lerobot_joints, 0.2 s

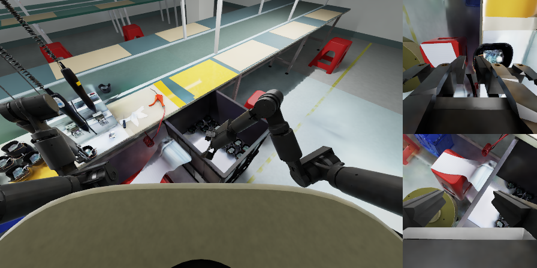R joints -54 92 61 -100 39 105 -29, 448 -14 123, 12 49 -86, 97 -23 1, 78. L joints -119 -94 72 -113 21 132 -100, 420 570 71, 7 10 -99, 76 64 11, 17. Torso joints 75. Base. Camera 117 0 686, 59 0 -81, 0 -100 0
{"right_j1.pos": -53.7, "right_j2.pos": 91.6, "right_j3.pos": 61.0, "right_j4.pos": -99.7, "right_j5.pos": 39.3, "right_j6.pos": 105.3, "right_j7.pos": -29.1, "right_grip.pos": 100, "left_j1.pos": -118.6, "left_j2.pos": -93.5, "left_j3.pos": 72.5, "left_j4.pos": -112.5, "left_j5.pos": 21.2, "left_j6.pos": 131.8, "left_j7.pos": -100.3, "left_grip.pos": 22, "t1.pos": 74.5, "forward.pos": 0.0, "left.pos": 0.0, "turn_left.pos": 0.0}

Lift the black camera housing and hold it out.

{"right_j1.pos": -53.7, "right_j2.pos": 91.6, "right_j3.pos": 61.0, "right_j4.pos": -99.7, "right_j5.pos": 39.3, "right_j6.pos": 105.3, "right_j7.pos": -29.1, "right_grip.pos": 100, "left_j1.pos": -118.5, "left_j2.pos": -94.2, "left_j3.pos": 72.0, "left_j4.pos": -112.1, "left_j5.pos": 22.2, "left_j6.pos": 129.8, "left_j7.pos": -102.6, "left_grip.pos": 21, "t1.pos": 74.5, "forward.pos": 0.0, "left.pos": 0.0, "turn_left.pos": 0.0}
